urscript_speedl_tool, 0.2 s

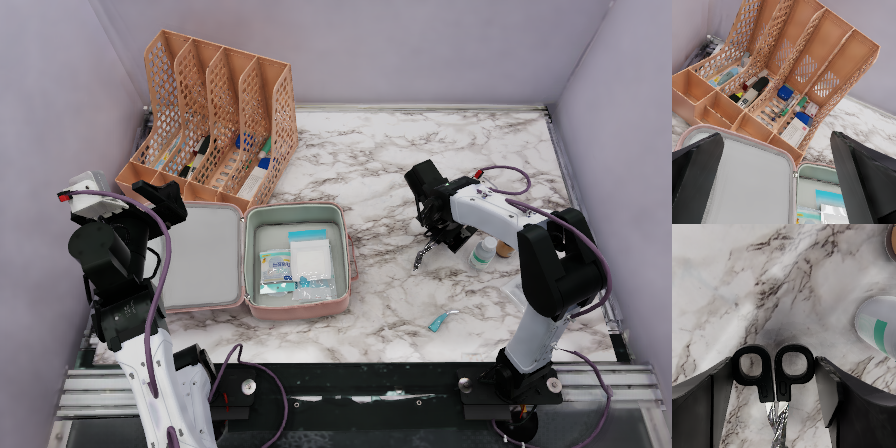R 258 914 512, 43 82 37, 66 -1 -75, 63. L -315 657 436, -13 6 99, 91 -40 14, 89. Camera 968, 1 87 50, 100 -1 0

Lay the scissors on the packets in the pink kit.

speedl(in_tool([0.000, 0.000, 0.000, 0.00, 0.00, 0.00]), a=5) # right
rq_move(105) # right
speedl(in_tool([0.000, 0.000, 0.000, 0.00, 0.00, 0.00]), a=5) # left
rq_move(0) # left
